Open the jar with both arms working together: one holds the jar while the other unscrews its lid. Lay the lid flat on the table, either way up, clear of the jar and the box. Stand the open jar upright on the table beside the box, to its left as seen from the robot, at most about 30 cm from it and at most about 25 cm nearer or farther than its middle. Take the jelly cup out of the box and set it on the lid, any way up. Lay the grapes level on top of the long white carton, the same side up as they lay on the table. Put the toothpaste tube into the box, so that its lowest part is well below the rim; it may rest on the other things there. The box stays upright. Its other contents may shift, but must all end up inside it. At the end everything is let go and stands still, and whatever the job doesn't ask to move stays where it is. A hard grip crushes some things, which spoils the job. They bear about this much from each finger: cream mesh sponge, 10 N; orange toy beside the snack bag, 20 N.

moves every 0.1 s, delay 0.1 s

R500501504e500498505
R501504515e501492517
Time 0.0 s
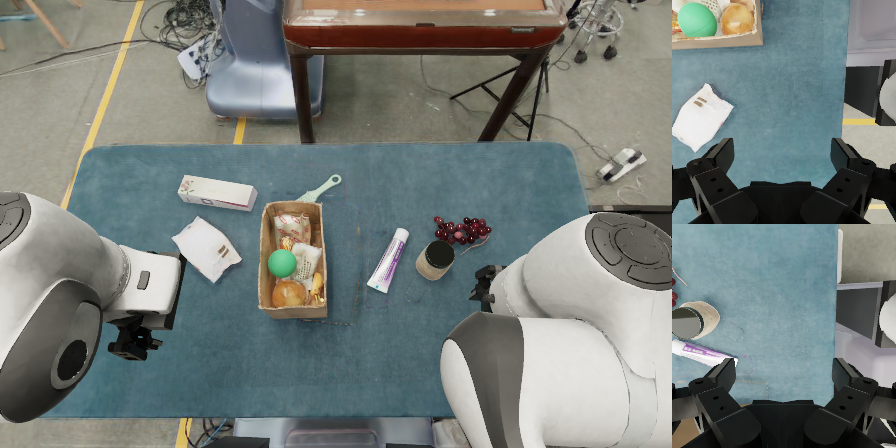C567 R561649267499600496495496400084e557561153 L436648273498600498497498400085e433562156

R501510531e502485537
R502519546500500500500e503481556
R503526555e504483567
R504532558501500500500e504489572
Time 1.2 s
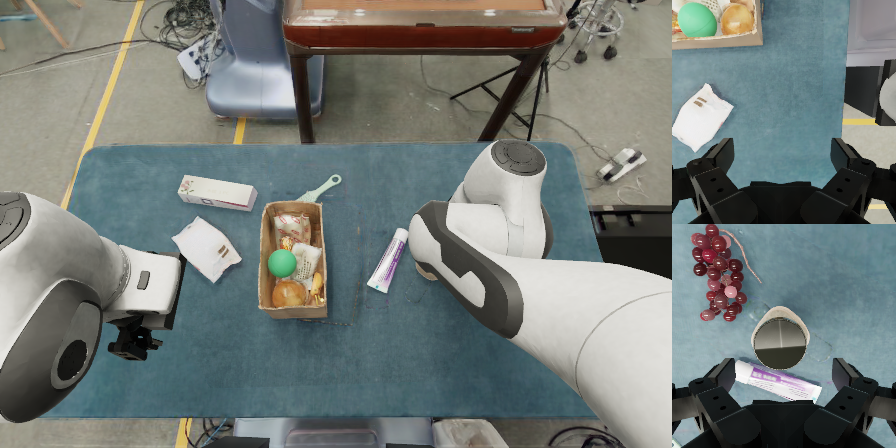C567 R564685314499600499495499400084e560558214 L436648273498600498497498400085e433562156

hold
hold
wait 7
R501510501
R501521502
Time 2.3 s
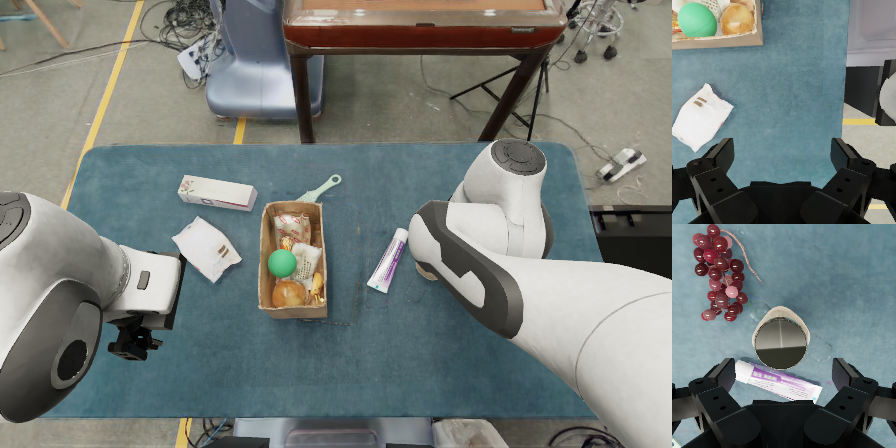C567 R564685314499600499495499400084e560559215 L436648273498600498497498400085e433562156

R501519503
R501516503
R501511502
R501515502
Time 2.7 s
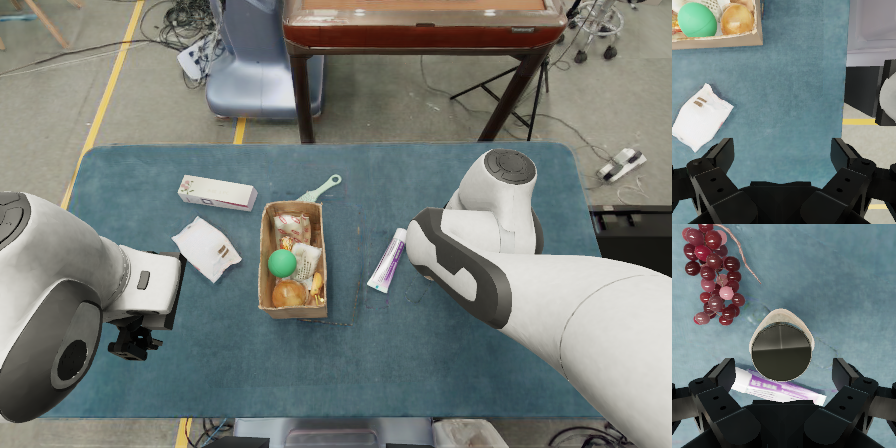C567 R564691314499600499495499400084e560560219 L436648273498600498497498400085e433562156

R501516502
R500508502
R500505502
R500506502
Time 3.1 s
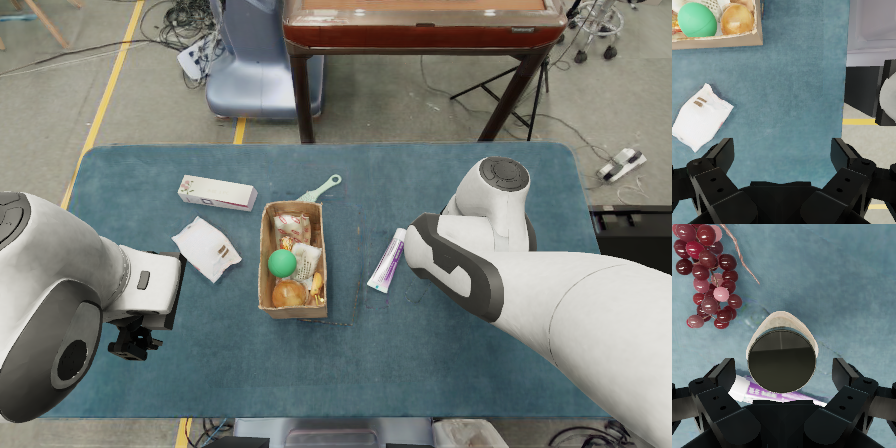C567 R564696314499600499495499400084e560562222 L436648273498600498497498400085e433562156

R500509501
R500509501
R500508501
R500505502501500499460
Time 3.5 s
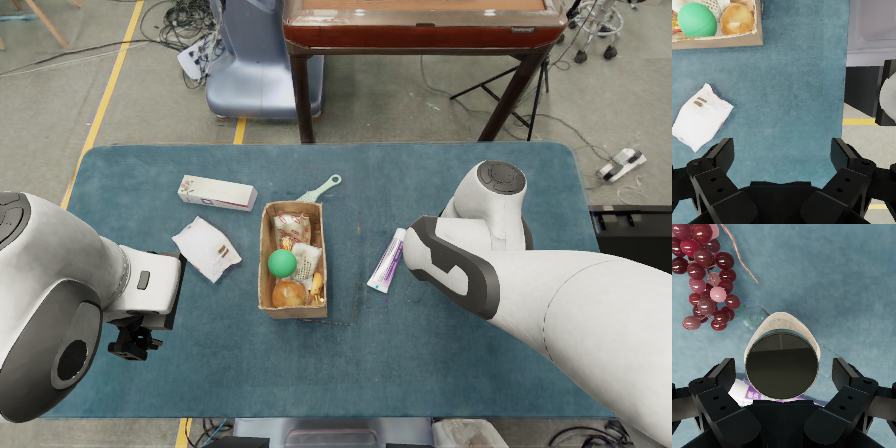C567 R564699314499600499495499400084e560563224 L436648273498600498497498400085e433562156

R500503502501500500460
R500501501501500500460
R500502500500500500460
R500502500500500500460
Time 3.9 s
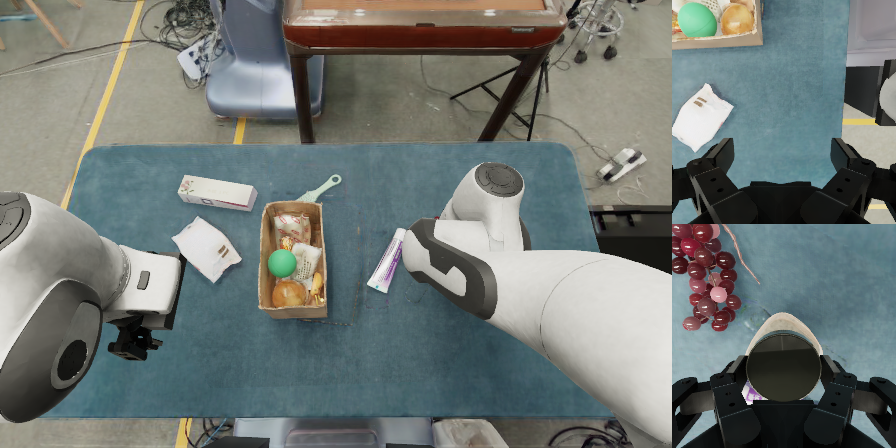C567 R564699315500600500495500400062e560563224 L436648273498600498497498400085e433562156

R500502500500500500460
R500502500500500500460
R500502500500500500460
hold
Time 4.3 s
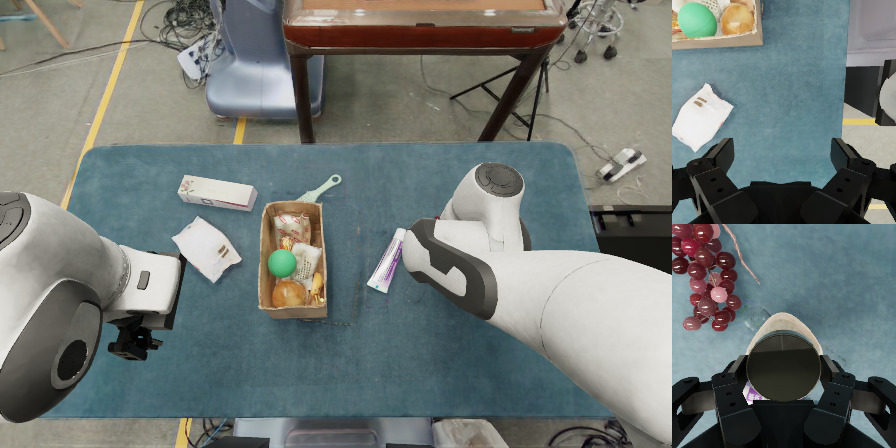C567 R564699315500600500495500400061e560563224 L436648273498600498497497400085e434561158

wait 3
L500501500499500499500e501499503
L499505501497501498500e503495510
L498511502493501495500e505490523
L496517505489501491500e506485537
L496520507488502488500e506484548
L495523509487502485500e503485555
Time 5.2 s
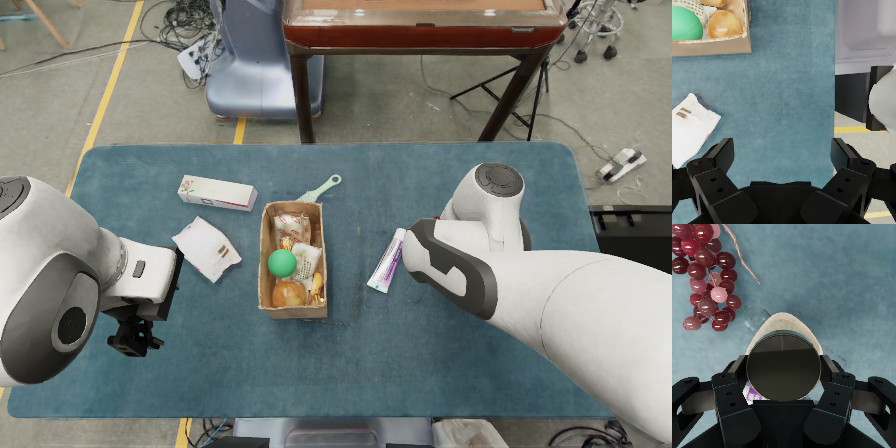C567 R564699315500600500495500400061e560563224 L435654273507599486494487401085e435558167

L496526509487502482500e499489561
L494530511488501478500e493493568
L492532514490500475500e486499571
L492534515493498473500e479506571
